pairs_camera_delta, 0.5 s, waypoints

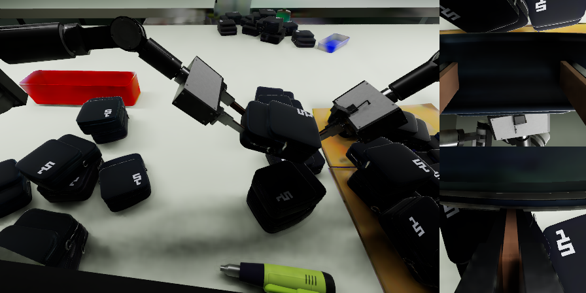R 245 -18 536, -71 53 47, 5 -63 78, 0. L 52 -65 508, 77 49 42, 9 -73 68, 61. Base. Head 6 47. Camera 612, 0 -68 -73

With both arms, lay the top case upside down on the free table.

R: position x=-3 y=-5 z=-1 rotation rx=+0.2 ry=-0.4 rz=+1.5 | L: position x=+0 y=-5 z=+0 rotation rx=-0.1 ry=+1.0 rz=-0.3 grip=-1 | base forward=+0 left=+0 turn_left=+0.2 | head pan=-0.2 tilt=-0.2
